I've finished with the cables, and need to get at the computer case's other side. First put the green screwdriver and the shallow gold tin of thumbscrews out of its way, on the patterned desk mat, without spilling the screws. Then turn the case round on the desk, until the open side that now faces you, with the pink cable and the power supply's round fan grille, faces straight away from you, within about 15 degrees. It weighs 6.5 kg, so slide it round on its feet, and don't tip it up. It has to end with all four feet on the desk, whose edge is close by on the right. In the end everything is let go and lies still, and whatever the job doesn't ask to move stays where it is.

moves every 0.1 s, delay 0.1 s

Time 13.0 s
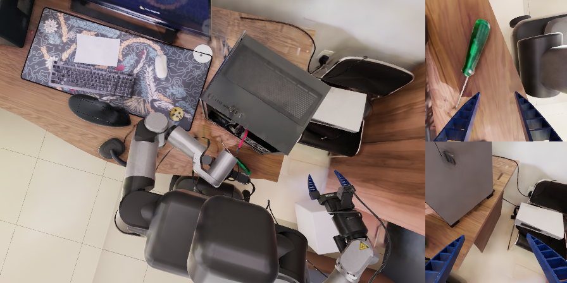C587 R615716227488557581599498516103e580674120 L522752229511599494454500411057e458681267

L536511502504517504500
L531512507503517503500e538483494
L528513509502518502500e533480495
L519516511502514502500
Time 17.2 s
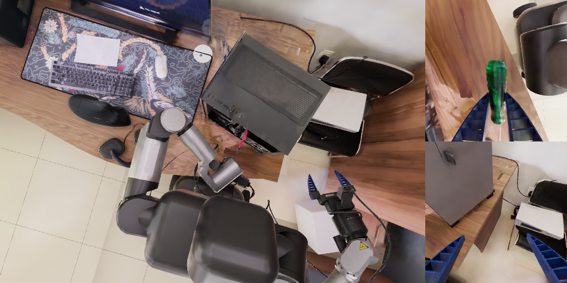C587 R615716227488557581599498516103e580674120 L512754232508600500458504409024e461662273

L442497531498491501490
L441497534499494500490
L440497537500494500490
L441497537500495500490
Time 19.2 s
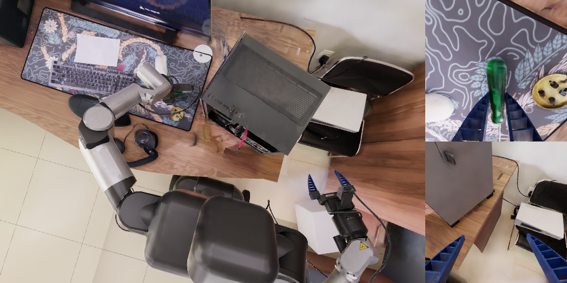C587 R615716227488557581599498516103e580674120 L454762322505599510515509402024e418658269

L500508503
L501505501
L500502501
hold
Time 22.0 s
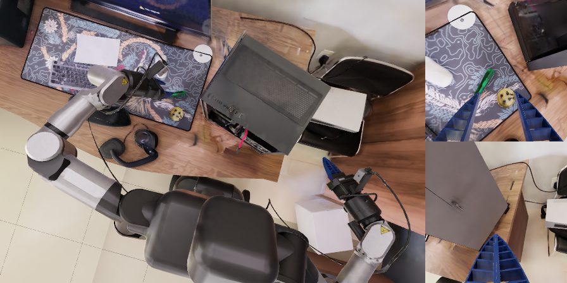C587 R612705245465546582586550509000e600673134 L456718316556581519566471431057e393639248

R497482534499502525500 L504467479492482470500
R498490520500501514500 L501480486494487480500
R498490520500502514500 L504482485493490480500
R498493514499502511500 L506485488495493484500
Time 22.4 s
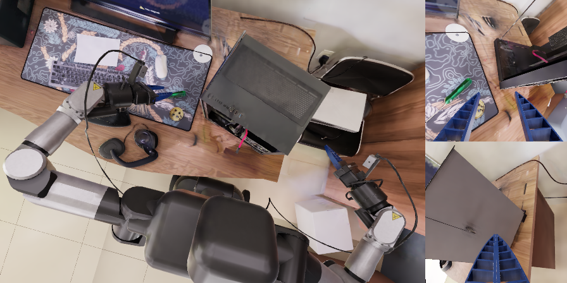C587 R610700255456536583570572506000e607673144 L459705310578557526561442447057e387632238

R498489520499501514500 L506483484492492480500
R499492514499501511500 L506485488494494484500
R498489521500501514500 L510483481491493478500
R497485528499503522500 L519471474490493467500
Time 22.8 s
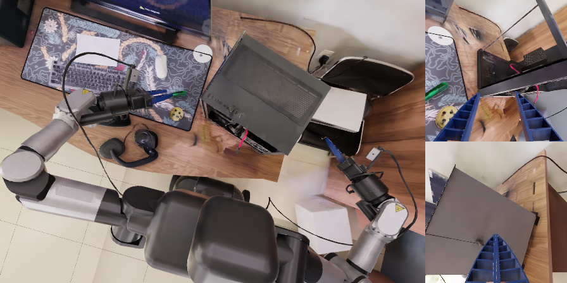C587 R610696262452528583555583504000e610675151 L463696305588536530546422457057e387631235

R496481533499503525500 L525472467486495462500
R496481534499503525500 L530472466486499462500
R496482534500503524500 L537472466487502463500
R495483533500502523500 L540473467488502464500
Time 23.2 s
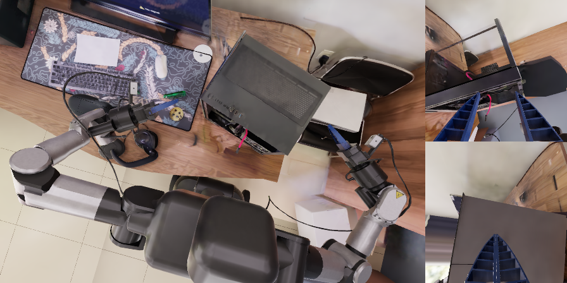C587 R608688275449511585522598501000e611679161 L475682292595490530498403474057e386640237

R492485529500502518500 L551478475490503472500
R490486527500501514500 L559483484491504481500e506556508
R486488523500500508500 L556484493495503488500e509550506
R485490521500500503500 L547487498497501492500
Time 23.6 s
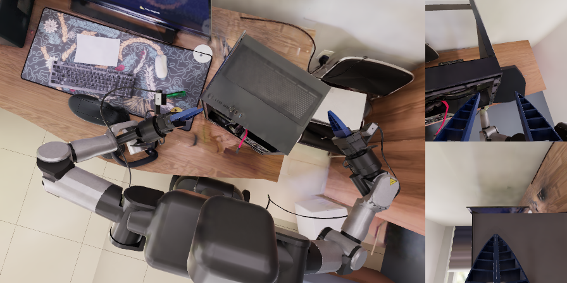C587 R605683287450501587501600500000e611682168 L497674285589465530468406486057e388658242

R484493516 L539492501499501497500
R486494514 L533491503
R490496510 L523494504
R492497507 L517495502
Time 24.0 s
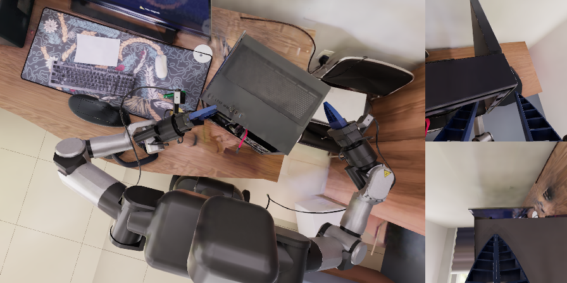C587 R600680292450500586500600500000e612682172 L510672286588463529465407487057e393668245

R496499503 L509498500
R498499501 L503499500
hold
hold
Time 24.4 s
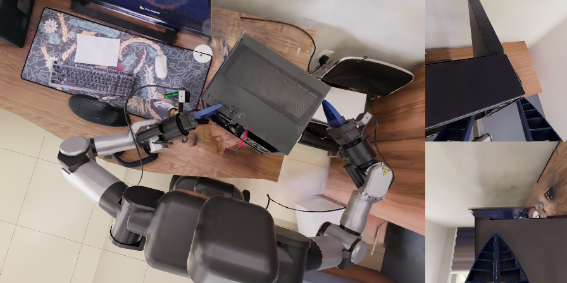C587 R599680293450500586500600500000e612682172 L512671287588463529465407487057e394670246

L501501499499500500460
L501501499499500500460
L501500499500501500460
L500498499500500499475
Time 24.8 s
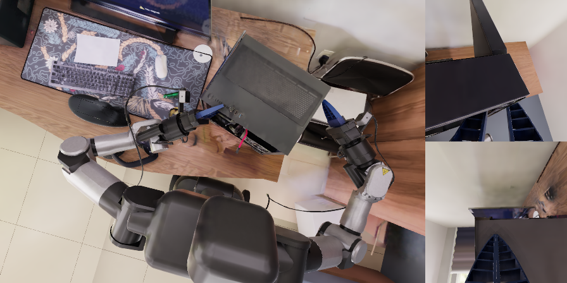C587 R599680293449500586500600500000e612682172 L513672287588464529466407487024e394670246

L499498499500500499477
L499498499500500499477
L500498499500501499477
R499500502 L499498499
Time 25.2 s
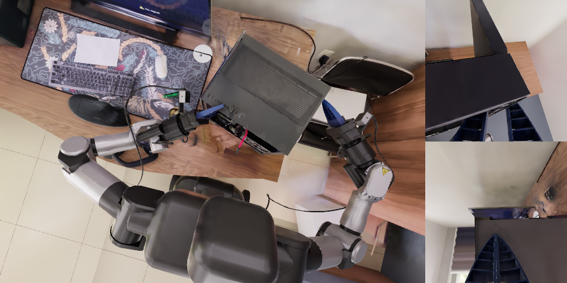C587 R599680293449500586501600500000e612682173 L513672287588463529466407487024e394670246

R498500504 L498498500
R497500504 L497498500
R496500503 L496498500
R497500504 L496498500500499500490
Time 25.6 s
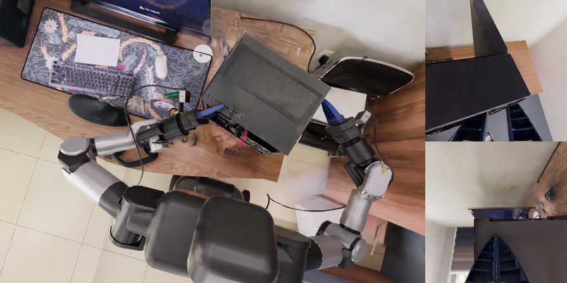C587 R598680294450501586501600500000e612682173 L513672286589463529466407487024e394670246

R498499504 L497498501
R500500500 L500500500500500500490
R500500500 L500500500
L498500496
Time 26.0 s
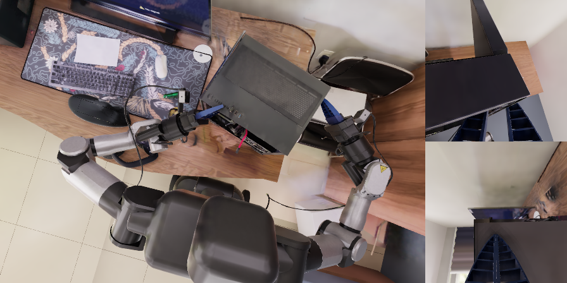C587 R598680295449501586501600500000e612682174 L513672287589464529466407488024e394670246

L498500496
L498500496
L499500498
L499500498
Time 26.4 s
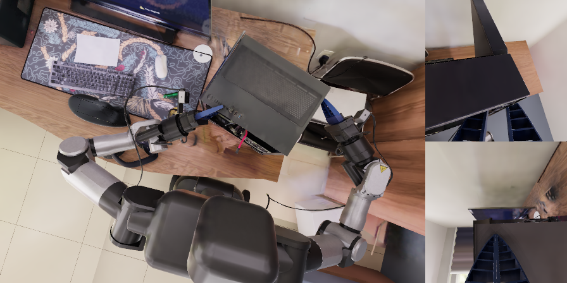C587 R598680295449501586501600500000e612682174 L512672286589464529466407487024e394670246

R500499502
R500499503 L499500499500499500490
R501499504
R500499505
R500499505 L499500499500499500490
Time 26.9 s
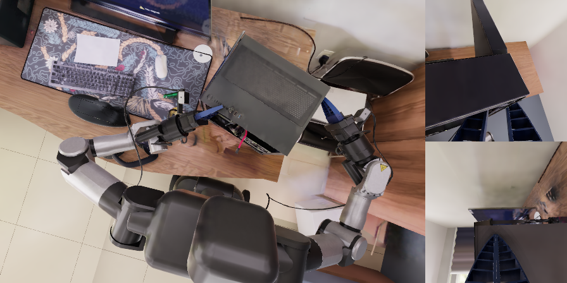C587 R598679297450501586501600500000e612682175 L512672286588464530466407487024e394670245

R499498504500499500500
R500498505 L499500499500499499490
R500498507 L499500499500498499490
R498498508500499500500 L500500500
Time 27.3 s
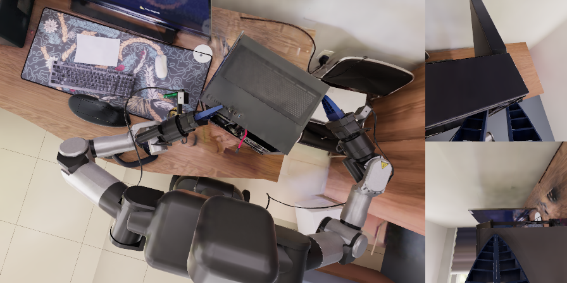C587 R598679299449501586501600500000e612682178 L512672286587463532466407486023e394670245

R497499509 L501500501499498500490
R496499510500498500500 L501500502499497500490
R494499512500497500500 L501500502499497500490
R492500512501497500500 L501500503500497500490
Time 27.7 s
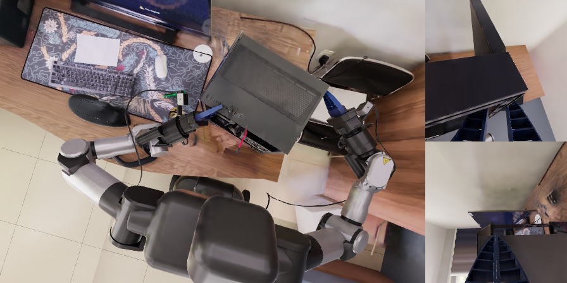C587 R600678303449501586501600499000e612681182 L512672286586463535467407485023e393672244

R490499512501497500500 L502500503500497500490
R490500512500497501500 L502500503500497500490
R500500500500500500500 L500500500500500500490
R500500500 L500500500500500500490
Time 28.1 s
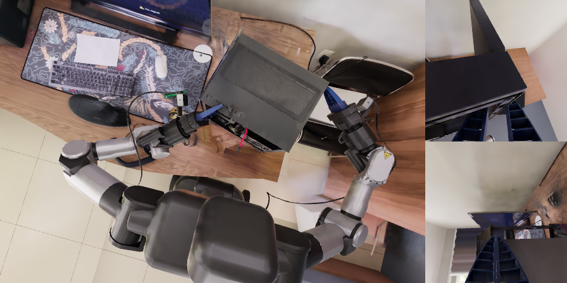C587 R601679305449501586501600499000e612681185 L512672287585463537467407484023e394673243

R496500498
R497499497
R501501497e501499498
hold
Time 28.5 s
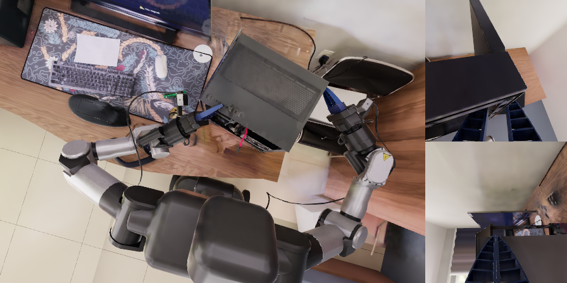C587 R600679304449500586501600500000e612681184 L512672287585463537467407484023e394673243

hold
hold
hold
R503499496
R505499493
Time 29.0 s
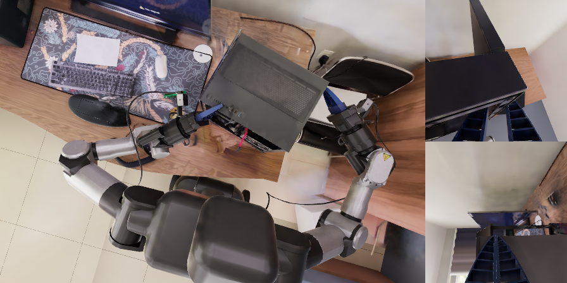C587 R600679304449501586501600500000e612681183 L512672287585463537467407484023e394673243

R500498488
R493497484
R491498490
R493500497
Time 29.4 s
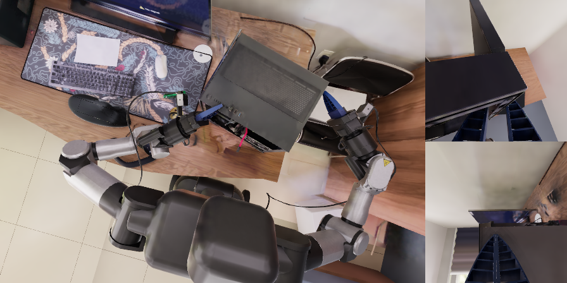C587 R598678299449501586501600500000e613681179 L512672287585463537467407484023e394673243

R494499501499499501500
R494500501
R495498501 L498500500
R496498501 L497500501
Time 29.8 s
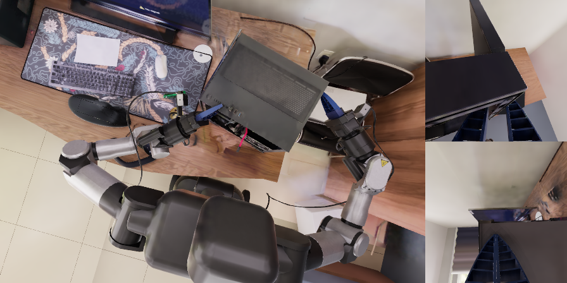C587 R596678300449501586500600499000e613681178 L512672287585463537467407484023e394673243

R496499501 L496500501
R495499501 L496499501
R495499502 L496499502
R496499503 L497499502
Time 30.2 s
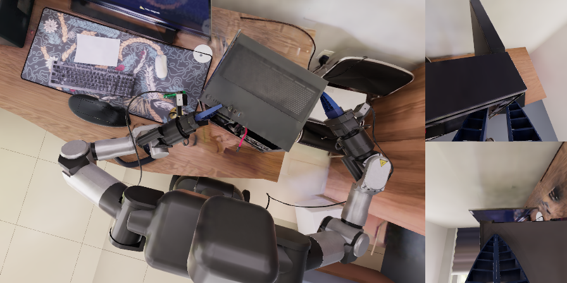C587 R596677300449501586500600499000e613681178 L511672287586464537467407484023e393673243

R496499505 L497499503500498499490
R496500507 L498499503500497499490
R495500508 L498499504500497500490
R494500509501498501500 L499499504500497500490
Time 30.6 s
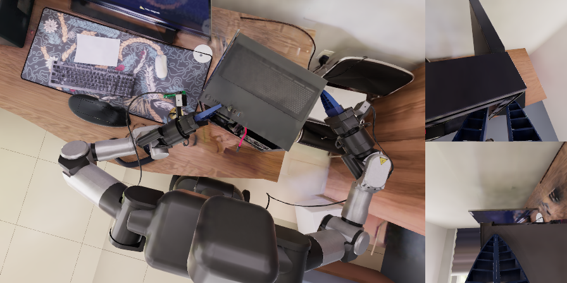C587 R596677303450501586500600499000e613681180 L511672287585463539467407483023e393673242

R493500509 L499500504500497500490
R500500500500500500500 L500500500500500500490
R500500500
R498499494
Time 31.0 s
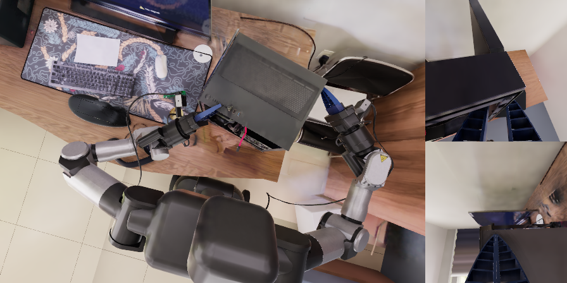C587 R597677304450501586500600499000e613681181 L511672287584463540468407483023e393674242

R499500495
R501500498e500500499
hold
hold
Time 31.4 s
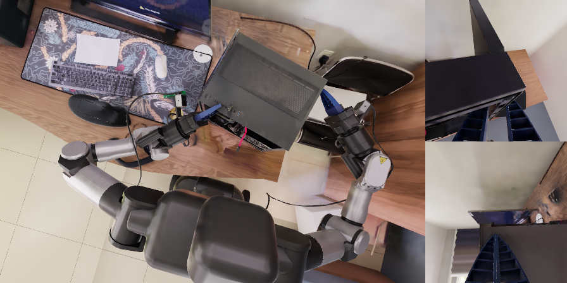C587 R596677302450501586500600499000e613681180 L511672287584464540468407483023e393673242

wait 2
R499499500
R497499500501499500500 L499500500
R496499500 L498500500
R497499501 L497500500
R496498501 L496500501
R495499501 L495499501
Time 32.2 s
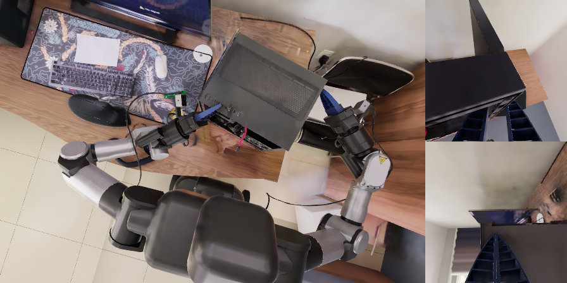C587 R596677303450500586500600500000e613681180 L511672287585464539468407482023e393673242

R500500500 L500500500
L500500500
L505500500
L510501499
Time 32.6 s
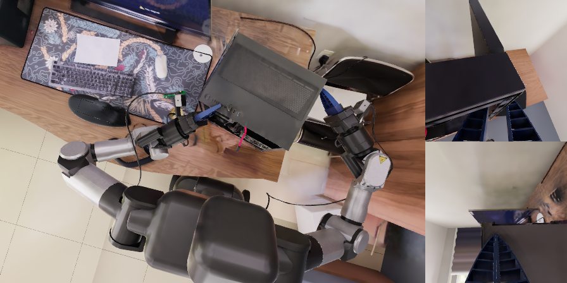C587 R596677303449500586500600500000e613681180 L511672287584463540468407482023e393673242

L514502498
L515502499
L517502497
L521503497
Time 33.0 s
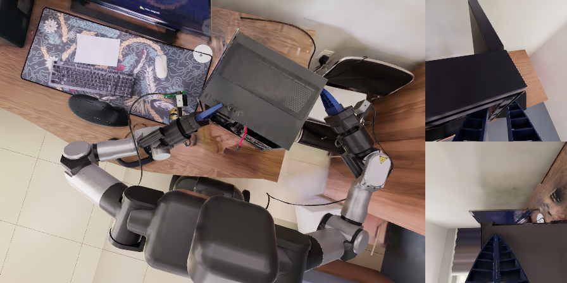C587 R596677303450500586500600500000e613681180 L512672288583462541467407481023e394675242

R497500500 L516503495499503501490
R500500501 L526504497
L520504495499503502490e510514503
L523504496e512517504
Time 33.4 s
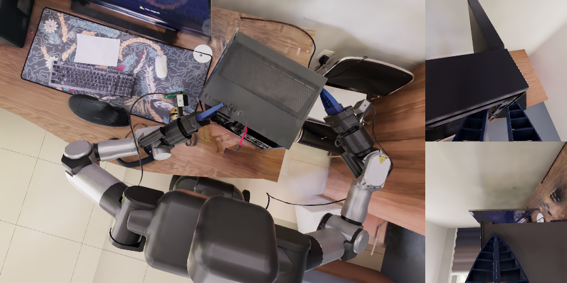C587 R596677303449500586500600500000e613681180 L513672288583462541467408481023e395676243

L522504494499503502490e510514504
L517504493498503501490
L518504494498502501490e509513503
L516505492498503502490e507509502
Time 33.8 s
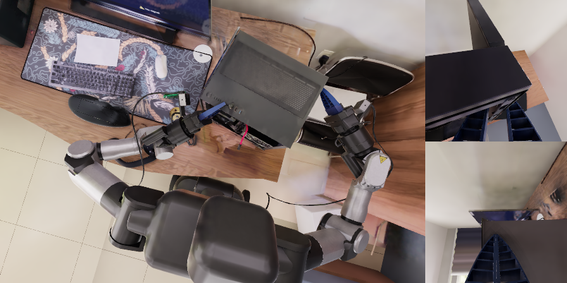C587 R596677303449500586500600500000e613681181 L514672289583462540468407480023e396677243

L517504493498502501490e508512502
L517505493498503501490e508511502
L512504492498503501490e504506501
L513504493498502501490
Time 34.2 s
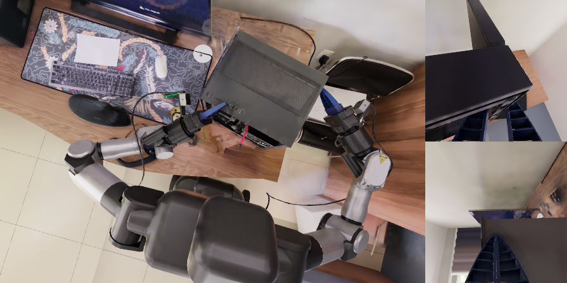C587 R596677303450500586500600500000e613681181 L516671288583462540467408481023e396678244

R498500499 L509505494499502502490e502504500
L508504494498502501490
L508505494498502502490
L507504494499502502490
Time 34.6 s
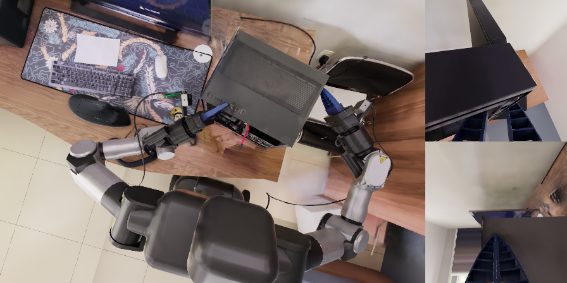C587 R596677303449500586500600500000e613681181 L516671288583462541467407481023e397679244

L507504494499502502490
L507504494499502501490
R502504498500500500506 L507504495499503501506
R506508496 L506504495499503501500
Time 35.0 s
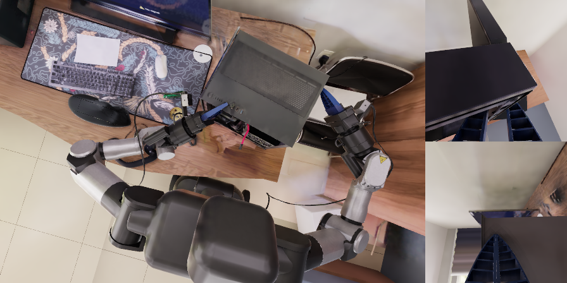C587 R596677303449500586501600500000e612681181 L516671288583462540467408481024e397679244

R507518498 L506504495
R508526502 L504504496
R503520504 L504504496
R499511505 L504504496
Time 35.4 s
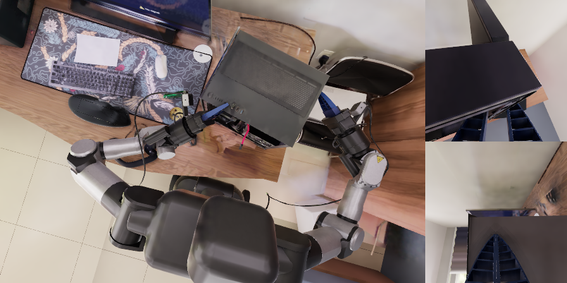C587 R597685302449500586500600500000e611684181 L517671288584462540467407482024e397679244

R498501504 L503504496
R497499503 L503504496
R495497501 L502504496
R493496500 L501504496
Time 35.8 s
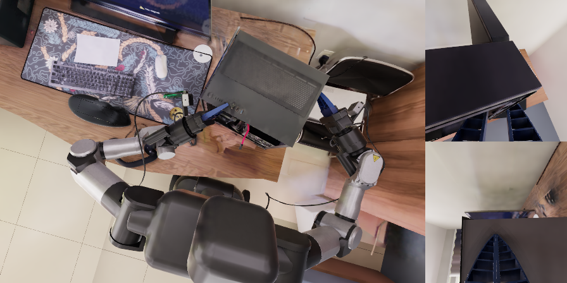C587 R596685303450501587500600499000e610685181 L517671288584462539467407482024e397678244

R492495500 L500504497
R491495500 L500504497
R491495501 L500504498
R492495502 L500504498499499501500
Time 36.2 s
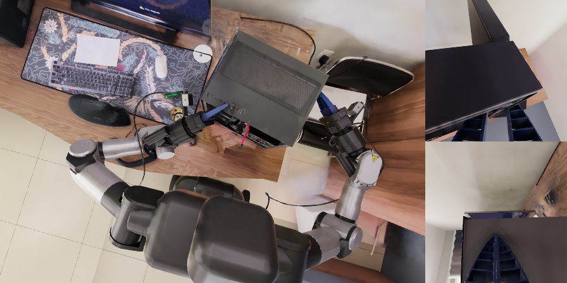C587 R596685304451501587500600499000e610684181 L516672288584462539467407482024e397678244

R492494504 L500504499
R492493505 L500504500
R500500500500500500500 L500500500500500500500
hold
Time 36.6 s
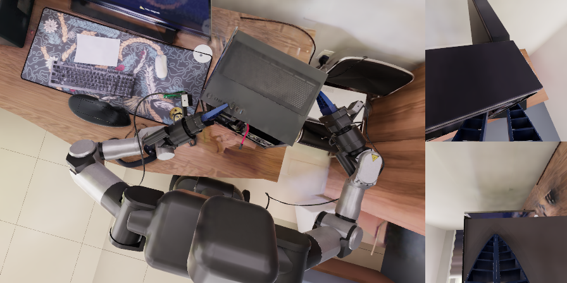C587 R595684305451501587500600499000e610684181 L516672288584463540467407481024e397678244

R501502494
R501502495
R502501498
R503500500
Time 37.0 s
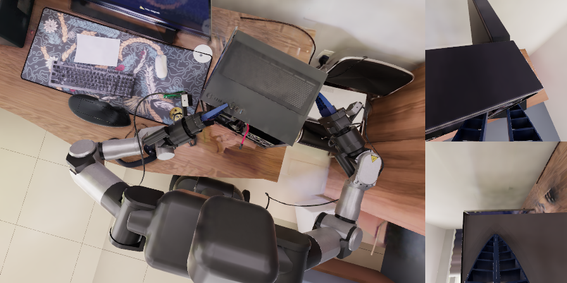C587 R595685303450501587500600499000e610685180 L516672288584463540467407481024e397678244

R503500500
R507499493501501501540 L500500500500500500535
R511498485502502501540 L500500500500500500535
R511499469503503502540 L500501500500500500523
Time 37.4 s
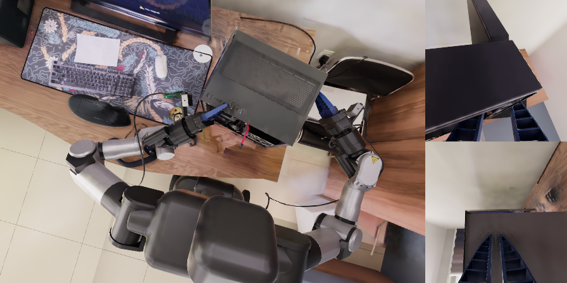C587 R596684300451499587500600501032e609686176 L516671287584462540467407481053e397678244

R508498458504504502524 L500501500500500500505
R495499447504506503511
R483496442505506503500
R475497437505506503500
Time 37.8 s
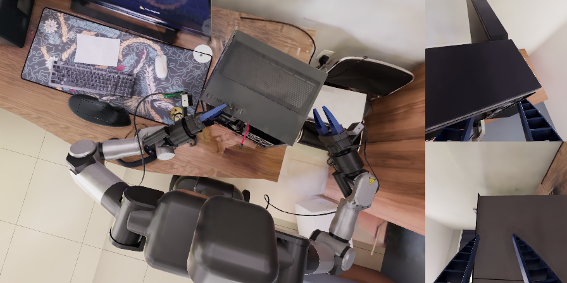C587 R593682280456491589496600508055e601689157 L516671287584462540467407481057e397678244

R475496437506507503500
R473496439506507504500 L499501501
R472496441506507504500 L497500502499499500500
R465495455506510503500 L494500504
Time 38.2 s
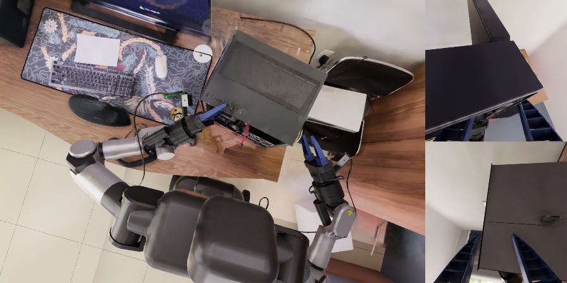C587 R581680256464480591493598519055e578692135 L516672288584463540467407482057e396678244

R459494467506512503500 L493498505498499500500
R455492484505510504500 L494498505
R457493496504509504500 L495499503
R462492512503505502500e479495496 L497499502
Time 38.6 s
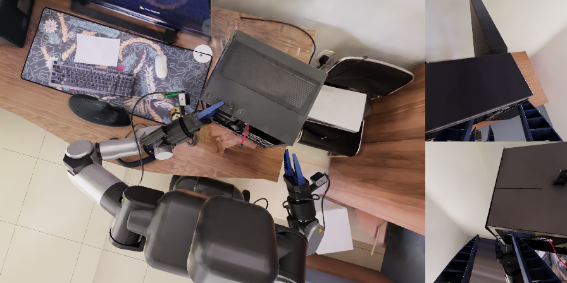C587 R563677248478472593494596528055e555691125 L514671289583463542467407483057e395676243

R468492524e509502502
R475493528
R484492528
R493494528
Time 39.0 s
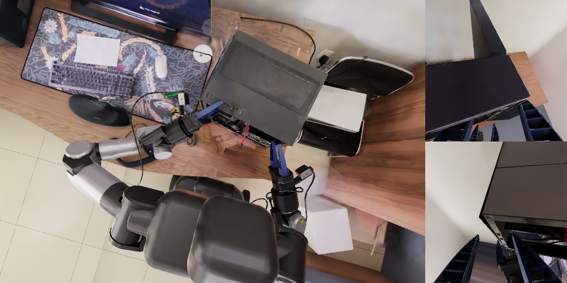C587 R554674259481471594494596528055e555693128 L513671290583463542467407483057e395676243

R497495527
R500498521
R500499516e523507514
R500501508e515502507
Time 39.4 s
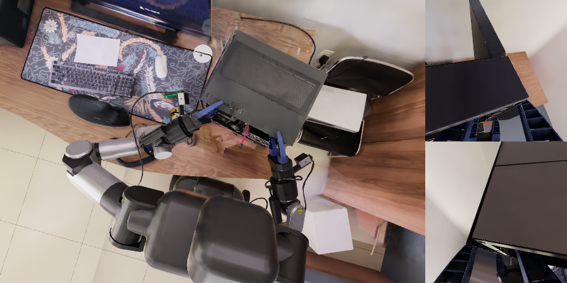C587 R554672267480470593493595529055e563699134 L513671290583463542467407483057e395676243

R499502503
R501503501
R501503501
R501503501
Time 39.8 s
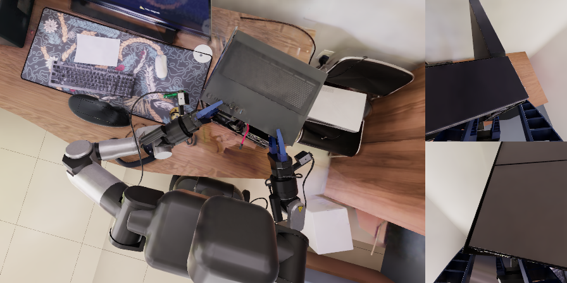C587 R553671268479470593493595529055e566699136 L513671290583463542467407483057e395676243

R501503501
R501502500
hold
hold
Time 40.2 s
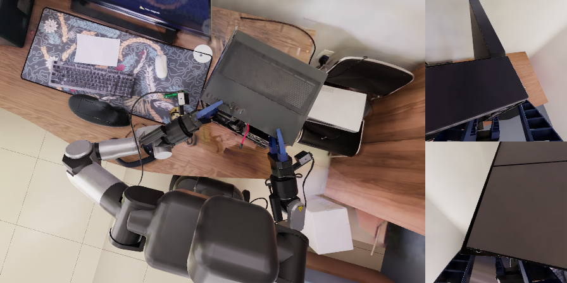C587 R553672268480471593493596529055e566699136 L513671290583463542467407483057e395676243

hold
R500501500500500500460 L500500500500499500460
R500500500500500500460 L500500500500499500460
R501500500500500500460 L501500498500500500460
R501503501499500500474 L501500499500500500475
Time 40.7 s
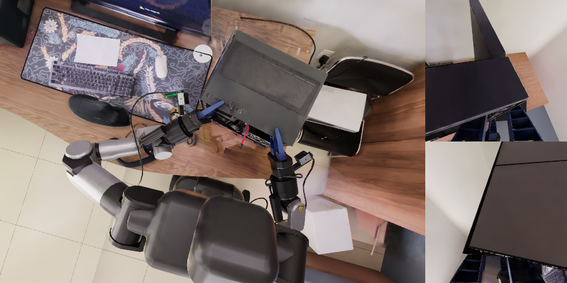C587 R553671268479470593493595529027e566699136 L513671290583463542468407483024e395676243

R501503501499500500474 L501500499500500500477
R501503501499501500474 L500500499500500500477
R501503501 L500500499500500500477
R502500502 L501497500
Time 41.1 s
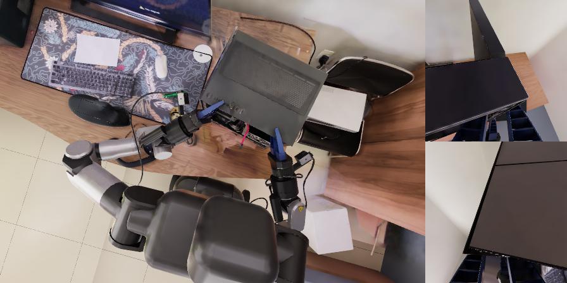C587 R553671268479470593494596529027e567699136 L513671290583463542468407483024e395676243

R504498503 L502493500
R505496504 L503492501
R505495505 L503490500
R505495503501500501490 L502491498
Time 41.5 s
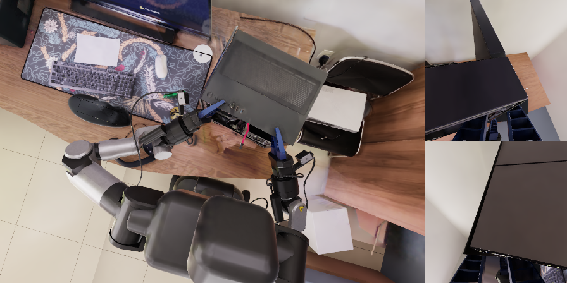C587 R554671269479472594494596528027e569698136 L514671291583465543469406484023e395676243

R506496500 L502491495
R507496498501499501490 L503491491
R508495497500499501490 L503490489501501497490
R509495496500498501490 L504490488501501497490
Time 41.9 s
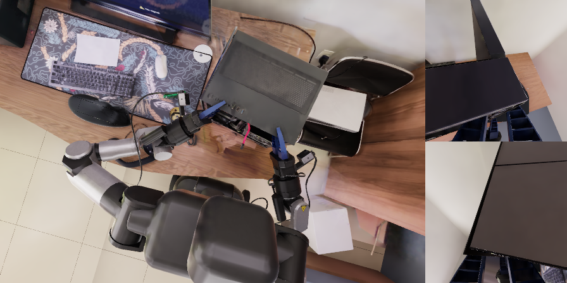C587 R555672268477472593493596527027e571698136 L514671289583466543470406483024e395677242

R510495496501497500490 L504491486
R511495496501497500490 L505491486
R511495496501498501490 L505491486
R512495495501498501490 L505491486
